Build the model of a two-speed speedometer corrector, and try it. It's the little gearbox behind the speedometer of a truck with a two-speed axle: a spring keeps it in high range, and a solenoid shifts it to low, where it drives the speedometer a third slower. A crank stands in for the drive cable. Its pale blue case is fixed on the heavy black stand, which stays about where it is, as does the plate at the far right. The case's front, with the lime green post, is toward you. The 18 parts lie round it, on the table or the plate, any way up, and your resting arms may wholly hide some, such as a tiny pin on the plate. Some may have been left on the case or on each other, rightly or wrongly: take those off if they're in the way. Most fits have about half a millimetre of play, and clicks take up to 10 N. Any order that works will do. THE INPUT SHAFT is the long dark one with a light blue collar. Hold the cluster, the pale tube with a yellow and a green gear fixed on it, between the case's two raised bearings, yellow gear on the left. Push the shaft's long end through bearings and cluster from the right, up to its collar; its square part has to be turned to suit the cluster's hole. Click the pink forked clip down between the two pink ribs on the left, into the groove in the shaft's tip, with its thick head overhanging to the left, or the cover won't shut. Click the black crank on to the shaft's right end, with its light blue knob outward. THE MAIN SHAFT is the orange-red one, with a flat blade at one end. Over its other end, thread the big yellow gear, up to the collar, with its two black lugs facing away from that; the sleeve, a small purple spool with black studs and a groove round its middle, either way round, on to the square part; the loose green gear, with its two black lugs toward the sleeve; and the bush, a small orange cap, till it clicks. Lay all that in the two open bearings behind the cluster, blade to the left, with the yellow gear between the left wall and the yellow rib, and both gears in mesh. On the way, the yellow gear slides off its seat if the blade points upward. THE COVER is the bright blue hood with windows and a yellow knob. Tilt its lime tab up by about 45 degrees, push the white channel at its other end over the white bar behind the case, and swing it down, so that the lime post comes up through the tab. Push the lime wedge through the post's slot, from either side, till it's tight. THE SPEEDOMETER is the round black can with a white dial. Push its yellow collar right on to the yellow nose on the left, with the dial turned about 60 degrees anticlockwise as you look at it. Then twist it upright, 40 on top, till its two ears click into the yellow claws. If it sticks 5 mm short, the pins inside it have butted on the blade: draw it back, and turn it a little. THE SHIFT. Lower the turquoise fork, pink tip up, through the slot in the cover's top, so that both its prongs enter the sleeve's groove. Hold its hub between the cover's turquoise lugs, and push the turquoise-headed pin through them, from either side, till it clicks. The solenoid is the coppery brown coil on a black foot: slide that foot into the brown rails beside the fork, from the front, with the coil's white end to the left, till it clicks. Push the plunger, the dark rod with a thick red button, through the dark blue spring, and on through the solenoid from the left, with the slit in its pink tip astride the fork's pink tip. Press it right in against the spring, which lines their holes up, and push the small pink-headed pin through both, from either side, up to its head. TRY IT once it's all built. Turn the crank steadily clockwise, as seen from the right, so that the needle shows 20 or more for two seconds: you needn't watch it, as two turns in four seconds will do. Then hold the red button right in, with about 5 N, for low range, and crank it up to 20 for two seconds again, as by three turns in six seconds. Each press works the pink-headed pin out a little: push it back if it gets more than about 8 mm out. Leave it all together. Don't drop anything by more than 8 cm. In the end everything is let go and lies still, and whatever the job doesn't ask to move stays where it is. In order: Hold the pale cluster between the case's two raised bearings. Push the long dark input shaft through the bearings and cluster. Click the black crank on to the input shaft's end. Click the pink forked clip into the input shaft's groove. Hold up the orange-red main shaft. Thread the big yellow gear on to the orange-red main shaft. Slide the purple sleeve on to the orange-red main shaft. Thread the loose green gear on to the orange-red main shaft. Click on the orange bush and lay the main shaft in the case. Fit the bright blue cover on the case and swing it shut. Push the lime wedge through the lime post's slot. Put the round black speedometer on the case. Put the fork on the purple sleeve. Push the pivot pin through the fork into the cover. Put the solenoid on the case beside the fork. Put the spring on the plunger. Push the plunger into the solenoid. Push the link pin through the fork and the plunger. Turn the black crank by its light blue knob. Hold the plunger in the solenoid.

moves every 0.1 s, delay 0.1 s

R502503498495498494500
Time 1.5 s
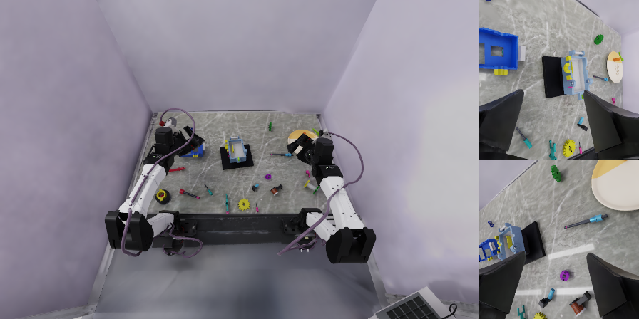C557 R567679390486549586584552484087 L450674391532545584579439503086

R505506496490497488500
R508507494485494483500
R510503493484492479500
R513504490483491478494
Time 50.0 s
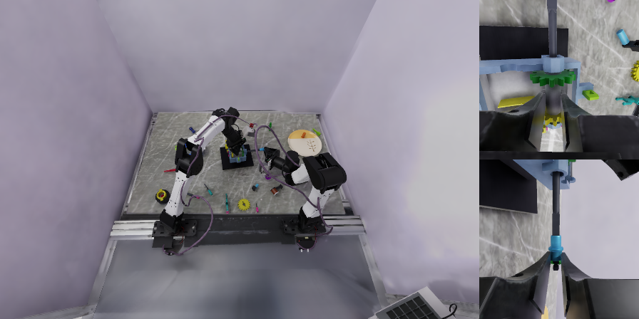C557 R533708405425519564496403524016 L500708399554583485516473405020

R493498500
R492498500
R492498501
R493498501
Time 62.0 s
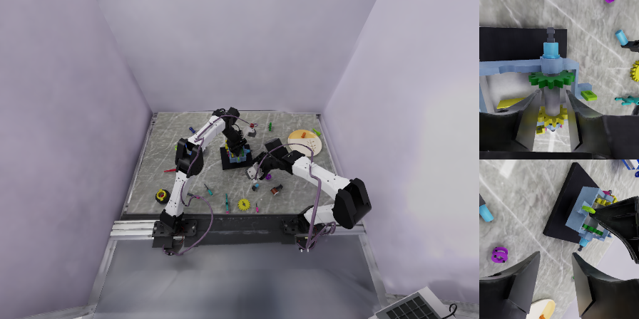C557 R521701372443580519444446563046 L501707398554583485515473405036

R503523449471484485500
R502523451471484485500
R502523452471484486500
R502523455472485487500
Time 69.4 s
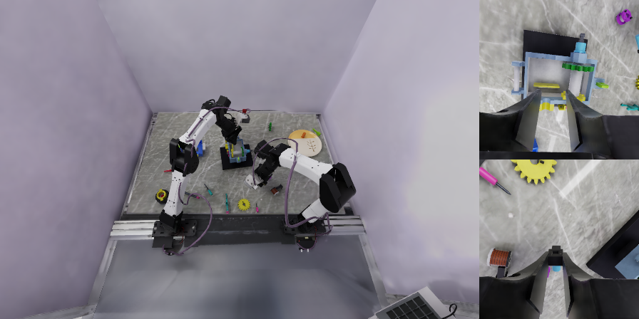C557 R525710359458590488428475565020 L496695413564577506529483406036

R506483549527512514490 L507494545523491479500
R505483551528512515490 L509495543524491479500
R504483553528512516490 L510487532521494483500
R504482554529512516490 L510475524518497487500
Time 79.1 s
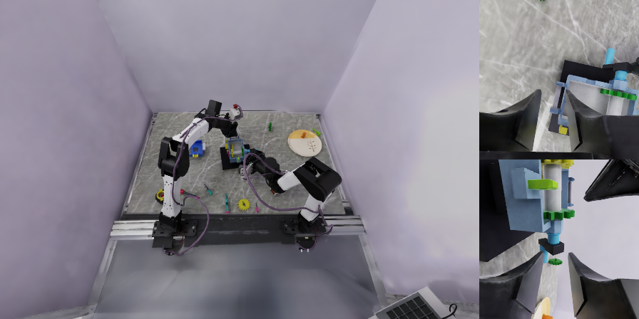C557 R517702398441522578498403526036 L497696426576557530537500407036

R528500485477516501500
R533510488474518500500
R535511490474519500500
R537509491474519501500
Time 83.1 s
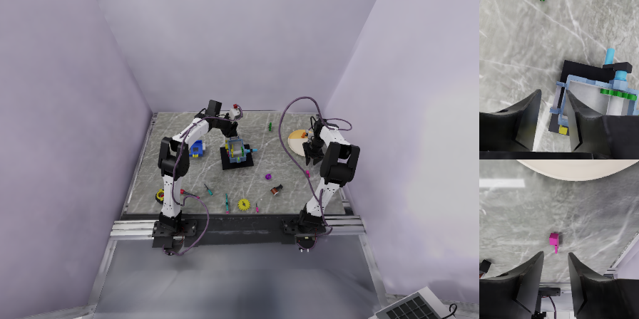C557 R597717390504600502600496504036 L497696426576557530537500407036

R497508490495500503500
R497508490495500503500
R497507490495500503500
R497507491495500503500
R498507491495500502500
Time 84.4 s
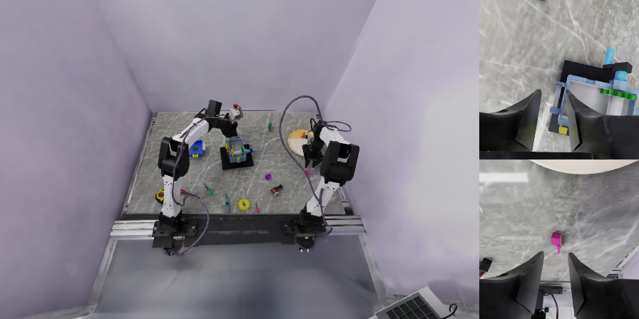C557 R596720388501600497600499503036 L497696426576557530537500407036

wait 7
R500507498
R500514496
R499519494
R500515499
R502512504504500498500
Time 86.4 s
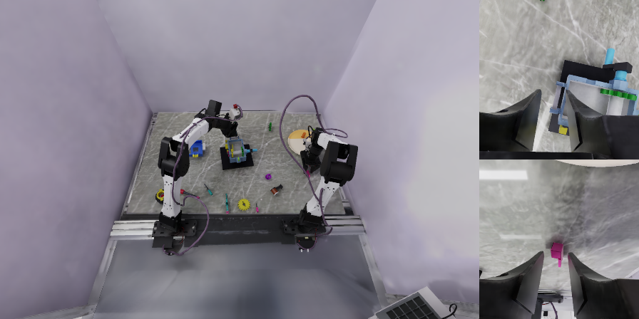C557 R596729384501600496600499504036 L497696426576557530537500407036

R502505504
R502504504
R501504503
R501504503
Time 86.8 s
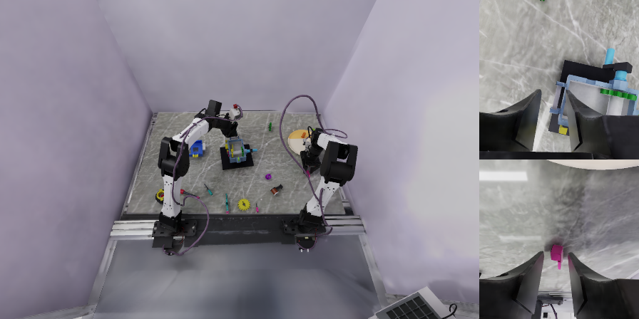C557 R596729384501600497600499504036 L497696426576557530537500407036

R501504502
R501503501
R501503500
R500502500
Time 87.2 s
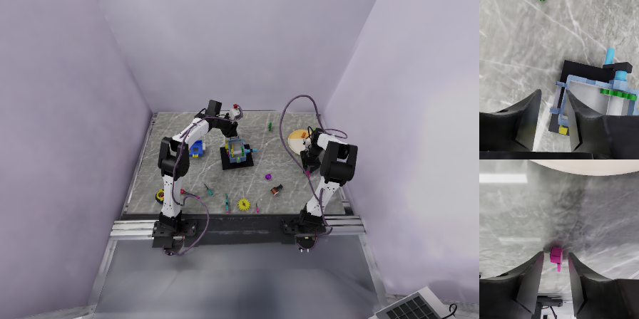C557 R596730385502600499600498504036 L497696426576557530537500407036

R500502499
R500502499
hold
hold
hold
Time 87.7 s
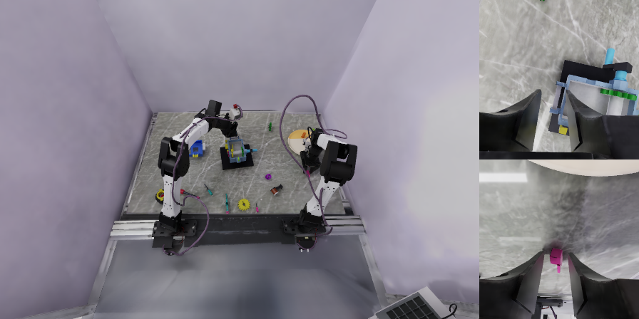C557 R596730384501600498600499504036 L497696426576557530537500407036

hold
hold
R500499500500500500464
R500499500500500500464
R500500500500500500475
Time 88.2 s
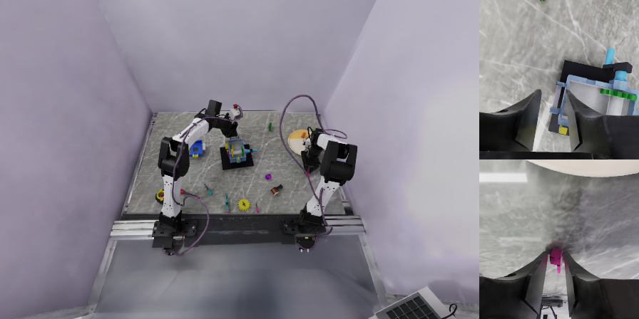C557 R596730384502600498600499504015 L497696426576557530537500407036

R500499500500500500486
R500499500500500500486
R500499500500500500486
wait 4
R500487500 L496490499499503501500
R500474500 L492480497499505502500
R494462501504497496490 L480474493499509503500
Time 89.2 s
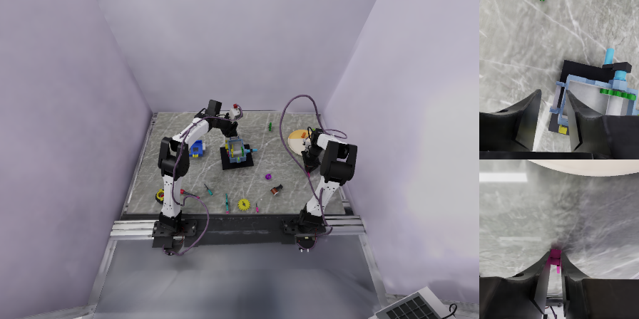C557 R596730384501600496600499504015 L497693426576557530537500407036

R488453504509494492490 L469478487498513504500
R486455504511493492490 L468493483495513504500
R480456504513492491490 L465512479494513503500
R478462502512493490490 L467527477494515502500
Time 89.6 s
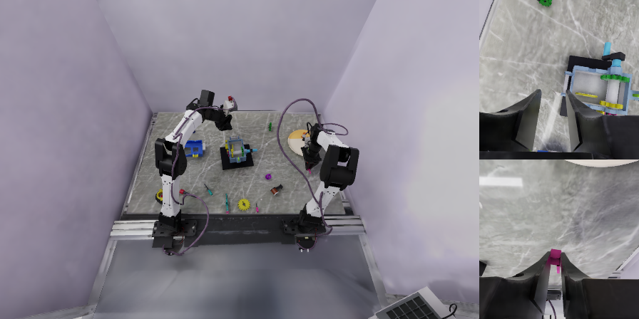C557 R593718386507600507599493511015 L487683427577558527530505405036

R480469499511494490490 L469534476494515501500
R475467500513494490490 L473539477494514500500
R473465502515495490490 L477542479495513498500
R476468502515497491490 L485540480495511497500
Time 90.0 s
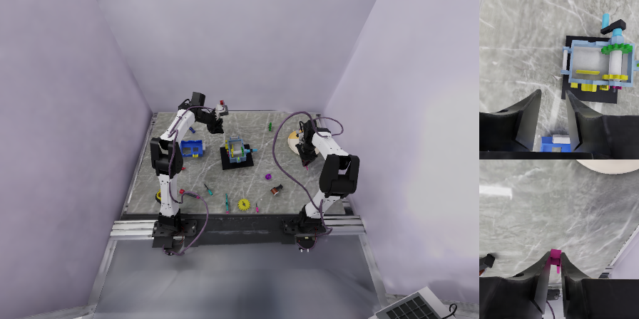C557 R585709386514597518597483519015 L477691423578560519521504402036

R472468504516497492490 L491537483496510497500
R471470505517498493490 L495533486497508497500
R471471507518498493490 L498529489497507496500
R467470508520498494490 L500525490497506496500
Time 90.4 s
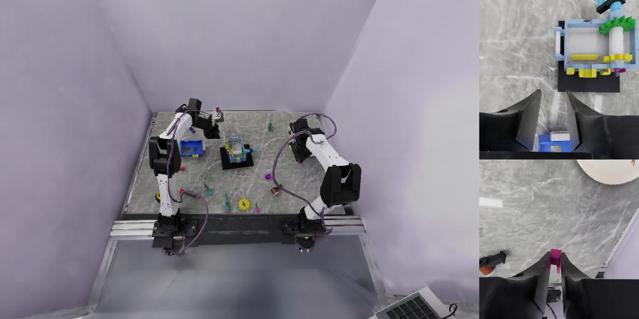C557 R575701386518593531594474524015 L474698421579560514515503401036

R467470510521498495490 L501519493497504497500
R467470511521499496490 L501515493497503497500
R465470512522499497490 L502513492496503497500
R463470513523500498490 L502513491495503497500
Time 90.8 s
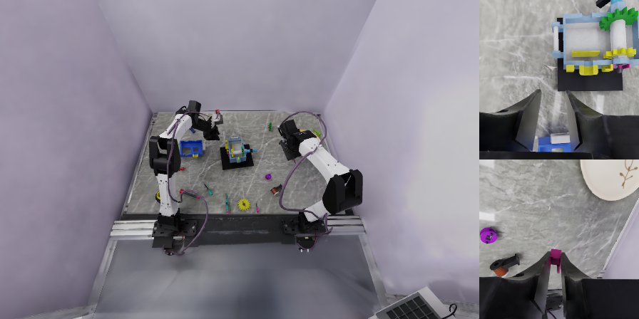C557 R564695387519587545590467527015 L474700421580559514514504401036

R461468514524500499490 L502513491495503497500
R459467515525501501490 L501513492495502498500
R459466516526501502490 L500511493496501499500
R458464518527501504490 L500505496
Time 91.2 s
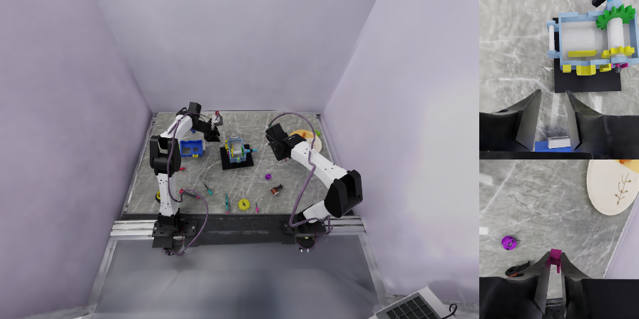C557 R551691388518579558588460527015 L474703419581558510512500401036

R456464519527501506490 L500500498
R454465519527501507490 L500497500
R453466520527502508490 L500498500
R451468520527502509490 L500497500
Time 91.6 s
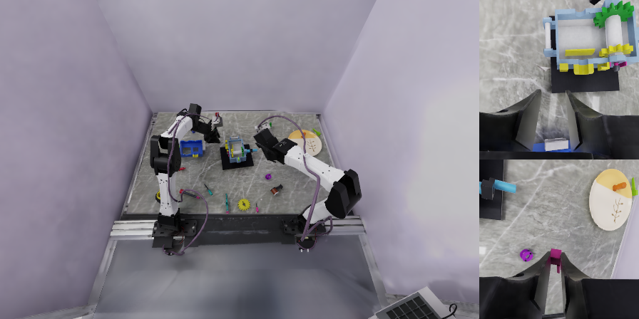C557 R538686389513568572587457525015 L475703419581557509512499401036

R449471520526502510490 L500498500
R450472519526501511490 L500498500
R449473519526501513490 L500498500
R449474518526501515490 L500498500
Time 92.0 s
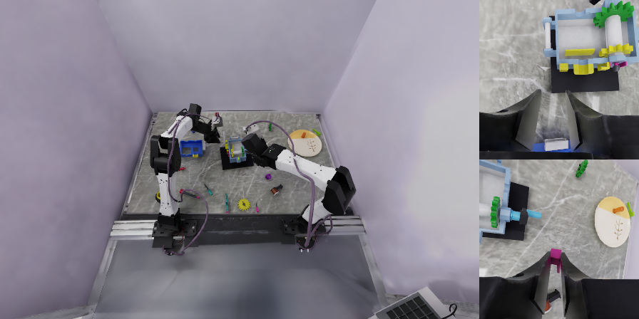C557 R521682392505553585589459520015 L475703419581557509512499401036

R453478516524501514490 L499498500
R453484514523501515490 L500498500
R453488513522500516490 L500498500
R459488511520500515490 L500498501
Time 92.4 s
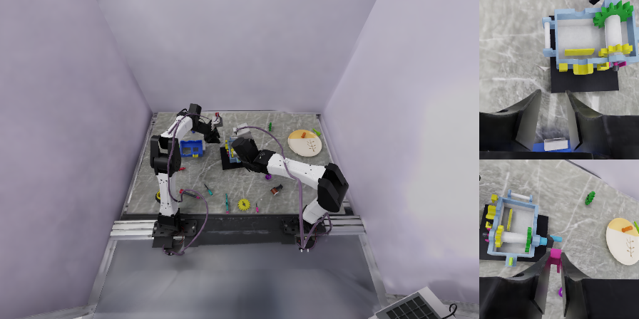C557 R509681395499540592592465517015 L475703419581557509512499401036

R458490510520500517490 L500498501
R456491510521499520490 L500498501
R464490508518500518490 L500498501
R464496507518499520490 L500498501
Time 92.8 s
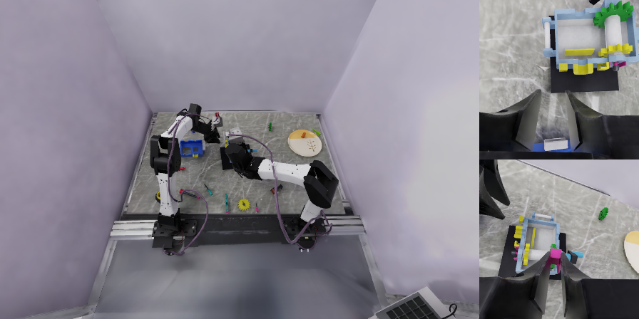C557 R496684397491526596595474516015 L475703419581557509512499401036

R467495506517499521490 L500498501
R472493505516499521490 L500498501
R475496503514499520490 L500498501
R479494502512499519490 L500498501
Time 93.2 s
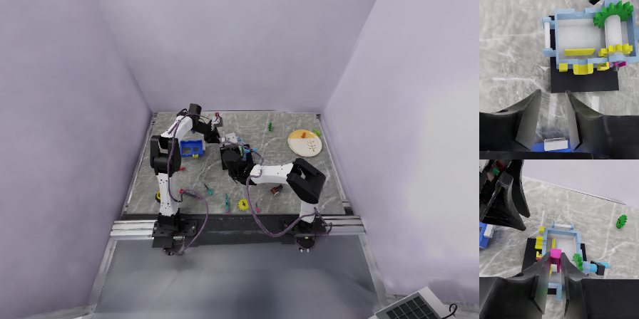C557 R489688399487516598597483516015 L475703419581557509512499401036

R482493501512499519490 L500498501
R487492500509499515490 L500498501
R491494498507499512490 L499498501
R493494498506499510490 L499498501
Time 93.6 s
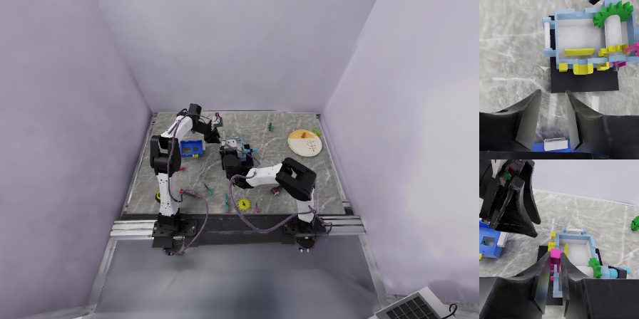C557 R485689400485508599599493516015 L475703418581557509512499401036

R494496497505499509490 L499498501
R494500497504499507490 L500498501
R495503496503499505490 L500498501
R496502496503499505490 L500498501
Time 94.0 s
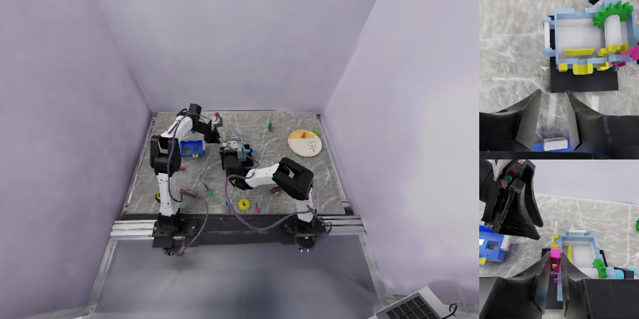C557 R484690400485506599599497515015 L475703418581557509512499401036

R497502496503499505490
R497500496503499504490
R496497496503499504490
R496495496503499504490
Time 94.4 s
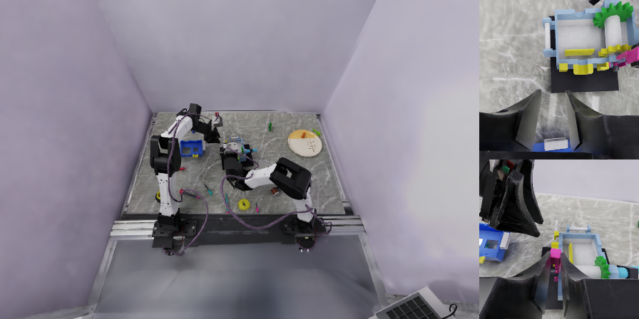C557 R484692400485505599599498515015 L475703419581557509512499401036

R497494496502499504490
R497495496502499503490
R497496496502499503490
R497496496502499503490
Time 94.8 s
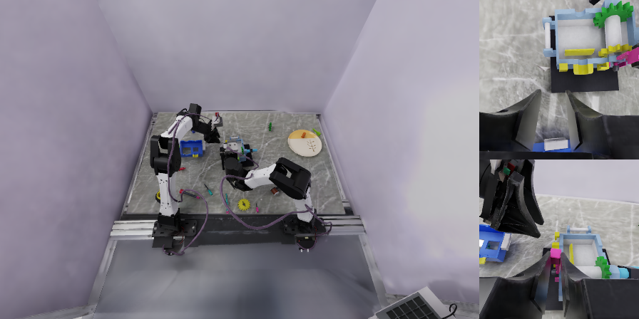C557 R484692400484504599599499516015 L474703419581557509512499401036

R498496498
R499498499
hold
hold
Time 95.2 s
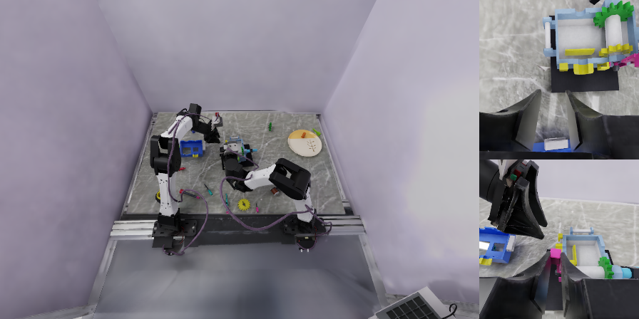C557 R483690399483502599599501517015 L474703419581558509512499401036

hold
R501502500
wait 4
R501503501
R501505501499500499490
R501507502
R502508503
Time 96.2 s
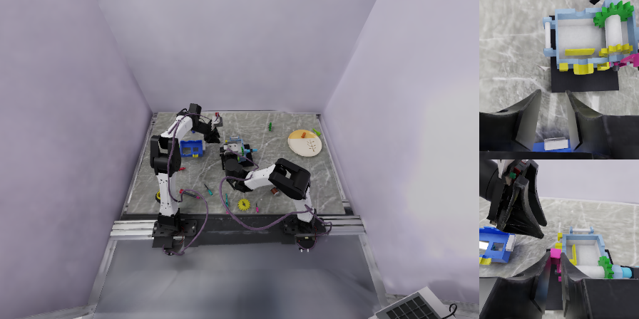C557 R483691399483502599599501517014 L474703419581558509512499401036

R502509503498500499490
R501508503
R500507502
R500508502
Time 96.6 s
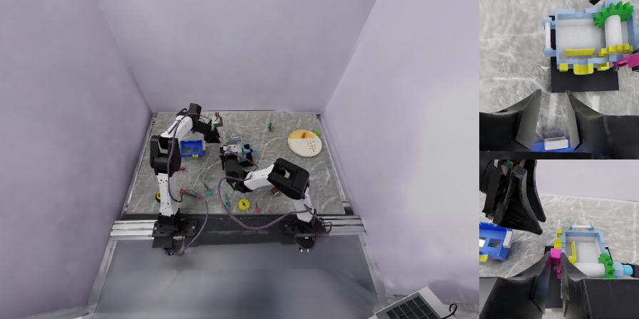C557 R483694399483503599599499517014 L474703419581558509512499401036

R500507502
R500504502
R500502502
R501502502
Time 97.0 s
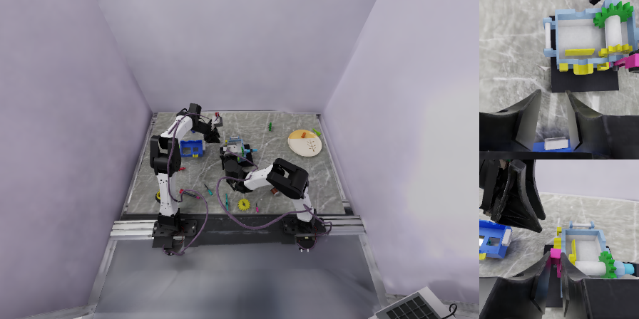C557 R483695399484504599599499517014 L474703419581558509512499401036

R501502502
R501502502
R501502502
R500502502
hold
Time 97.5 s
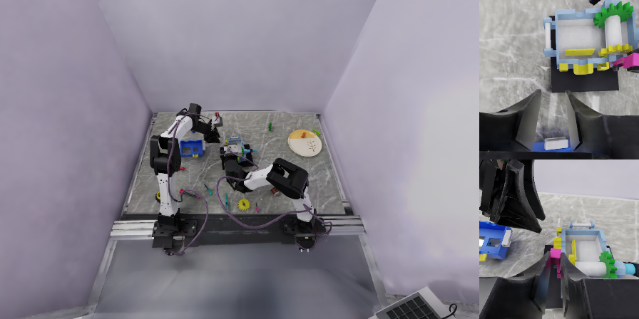C557 R484695399483504599599500517014 L474703419581558509512499401036

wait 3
R501501500
R500503500
R500505500
R500507500
R500509499
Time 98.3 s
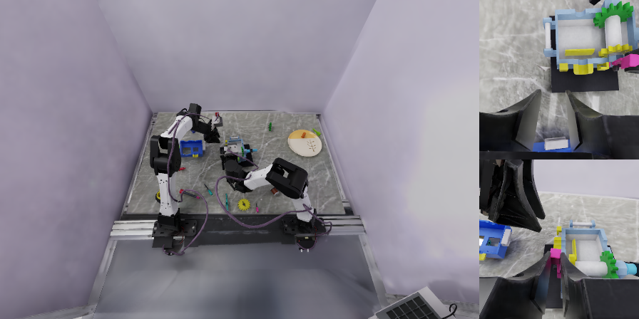C557 R484696400483504599599500517014 L474703419581558509512499401036

R500509499
R500508499
R500508499
R500508499
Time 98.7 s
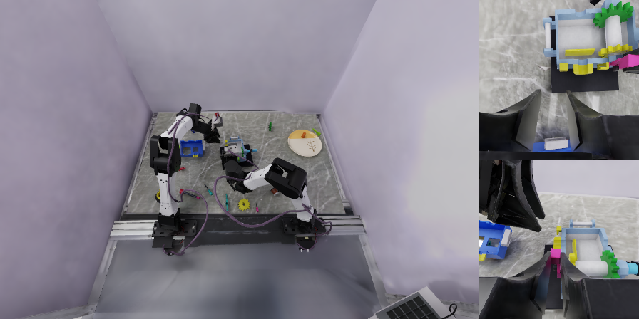C557 R484696400484503599599501516014 L474703419581558509512499401036

R500508499
R500508499
R500508498498500497490
R500507498498500497490
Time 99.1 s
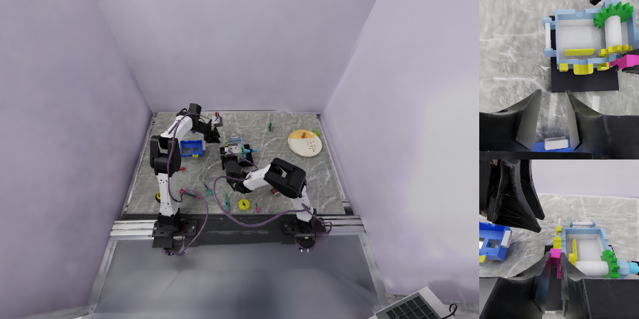C557 R484697400484502599599502516014 L474703419581558509512499401036

R500507498498500497490
R500507498498500497490
R500506499498500497490
R500506499498500497490
R501505499
R501504499
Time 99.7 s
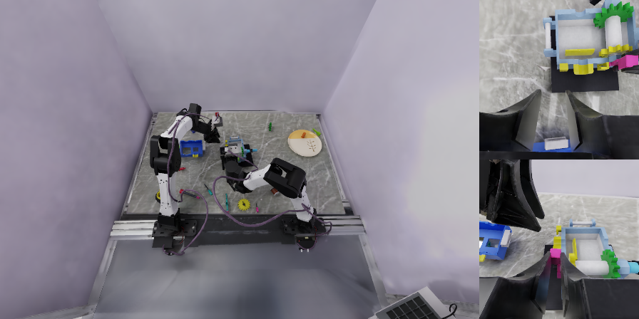C557 R484698400484504599599500516013 L474703419581558509512500401036

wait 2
R497487501503499505490
R494476501505499509490
R494477501505499509514
R495478501504499508510
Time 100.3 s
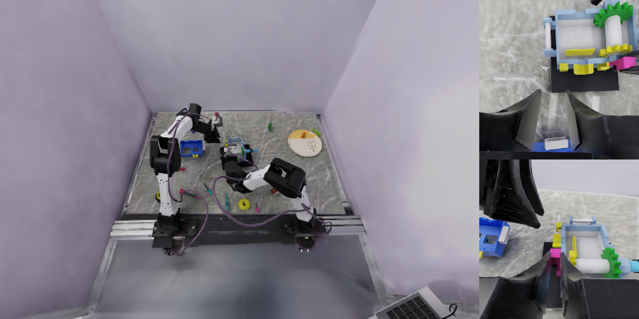C557 R484698400484504599599500516013 L474703419581558509512500401036

R496478502504500508509
R496476502505500509500
R496474502505500510500
R496474502505500510500
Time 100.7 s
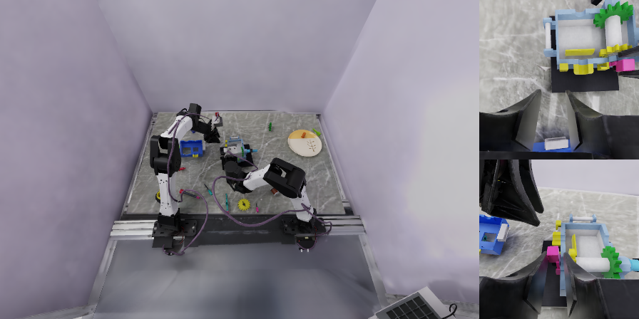C557 R484699399484506598599499517023 L474703419581558509512500401036

R496475502505500510500 L491502494498499507500
R496475502505500509500 L482503489497497514500
R496476502505500509500 L470503480495496520500
R497479502504500507500 L460501474494496524500
R498482501503500506500 L466500477495498519500
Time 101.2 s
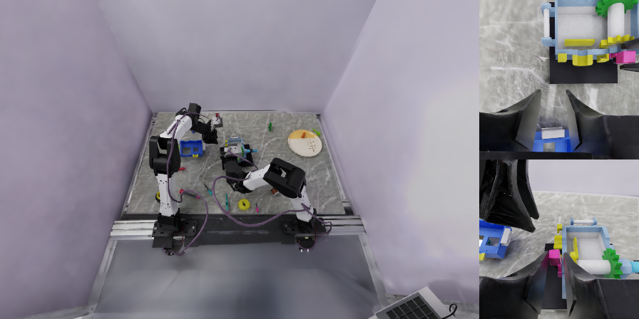C557 R483696400483502599599503517023 L469703416573567511516499401036

R499488500502500503500 L463504474494499519500
R500491500 L459509471492500519500
R500495500 L460510472492500518500
R500498500 L457510467491501519500
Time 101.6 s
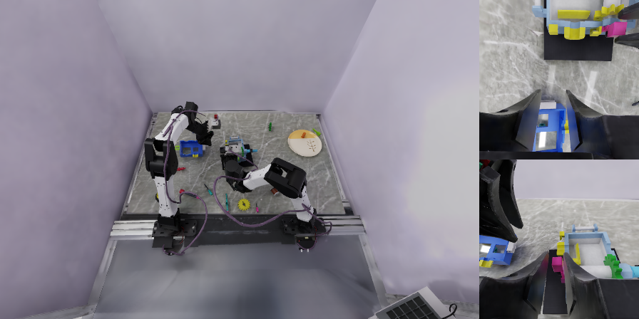C557 R483693400483500599598507517023 L460701411561578510518498402036

L456511464490502520500
R501502500 L458514463489503519500
R501502500 L456518460488504520500
R500502500 L454521458487504520500
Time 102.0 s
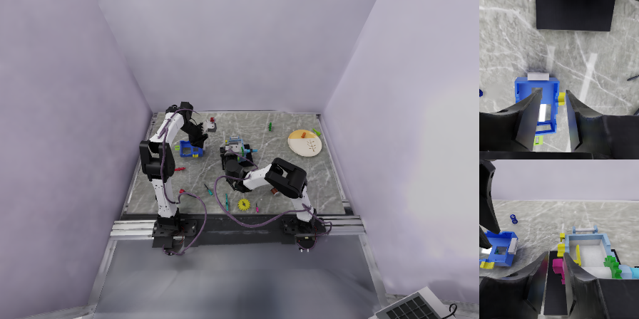C557 R483693400483499599598507517023 L450700405549587508519498402036

R500502500 L456520460487504519500
R501502500 L456522459486505520500
R501502500 L456523461486506520500
R500502500 L462523463486506518500
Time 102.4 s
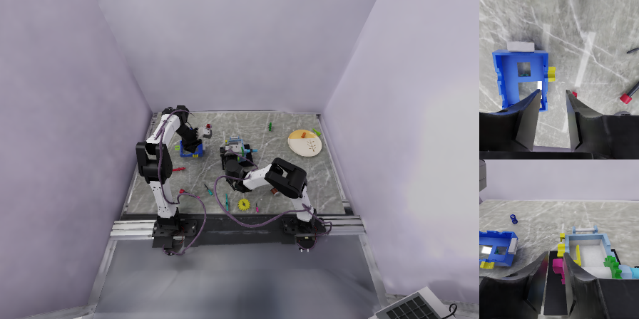C557 R483693400483499599598507517023 L439704398535594501518494402036

R500502499 L465525465486507517500
R500502499 L469524468487507516500
L472524469487507514500
L475521472488506513500
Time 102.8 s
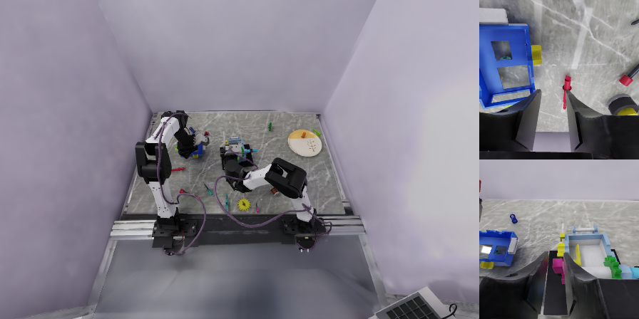C557 R483693400483500599598507517023 L431709392522597493516489402036

L481516477490505510500
L485516479491504507500
L488517481492504505500
L489518482492503504500
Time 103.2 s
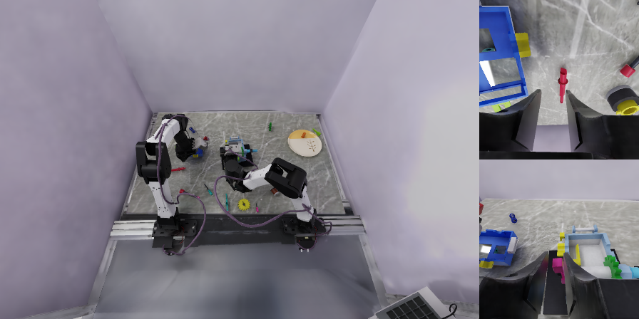C557 R483693400483500599598506517023 L428712389515598489515486402036

L490518484493503504500
L491518486493503504500
L491519485493503504500
L492517485493503504500
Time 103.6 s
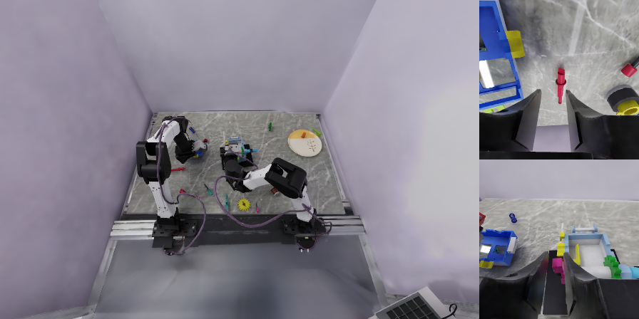C557 R483693400483500599598506517023 L427714389514598489515486402036

L493515485493503503500
L493513486493503503500
L494512486493503502500
L494512486493503502500
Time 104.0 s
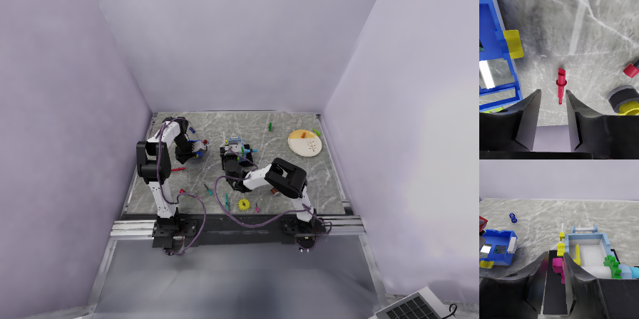C557 R483693400483500599598506517023 L426715389513599489515487402036

L494512485493503502500
L495510487493503502500
L496507490494502501500
L498504494496501501500
